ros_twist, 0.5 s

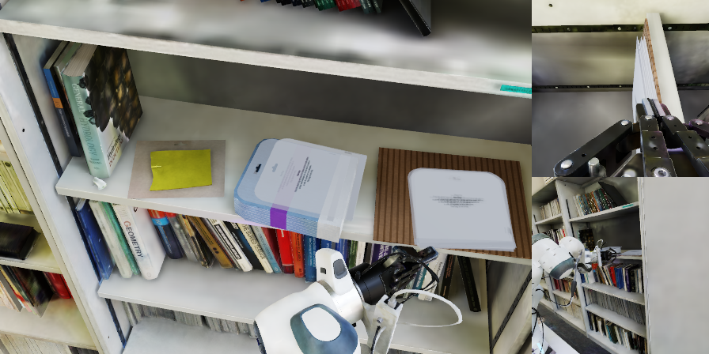R 652 -226 462, 55 -84 1, 0 -1 -100, 0. Camera -5 -4 1354, 68 7 -73, 9 -100 -1

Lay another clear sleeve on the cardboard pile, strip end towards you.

twist: {linear: {x: 0.000, y: 0.000, z: 0.000}, angular: {x: 0.00, y: 0.00, z: 0.00}}
gripper: {position: 0.000}
